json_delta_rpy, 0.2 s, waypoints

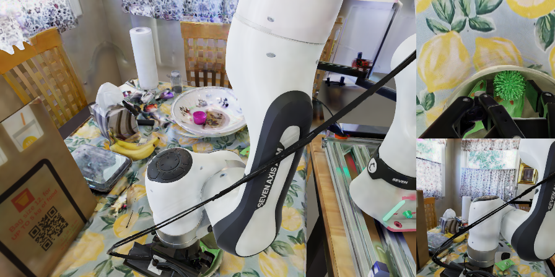R 461 202 42, 0 0 -100, 96 -28 0, 44. Camera 369 456 664, 11 -75 -66, -99 -14 0

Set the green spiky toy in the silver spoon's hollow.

{"arm": {"position": {"x": 0.0, "y": 1.0, "z": -4.0}, "rotation": {"roll": 0.1, "pitch": -0.1, "yaw": -0.1}}}
